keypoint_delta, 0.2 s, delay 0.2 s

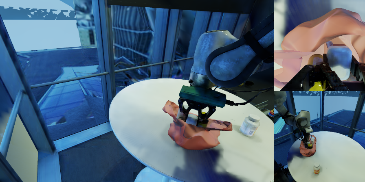R 242 365 435, 1 100 -2, -87 2 50, 41. Camera 458, 1 47 88, 100 -3 0

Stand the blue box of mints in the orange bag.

R494506500463500523533498482
